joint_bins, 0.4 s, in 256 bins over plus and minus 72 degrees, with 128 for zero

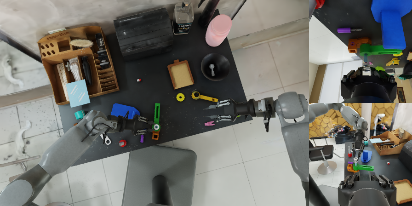R joints 54 44 -92 68 78 2 -83, 521 -95 233, -18 82 -54, 97 22 2, 30. L joints 123 26 -73 -102 110 5 -49, 433 105 107, 5 -85 -53, 100 5 1, 23. Camera 421 114 1150, 12 1 -99, 14 -99 1

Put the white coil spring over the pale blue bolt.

128 128 128 128 128 128 128 86 129 128 128 128 128 129 129 30
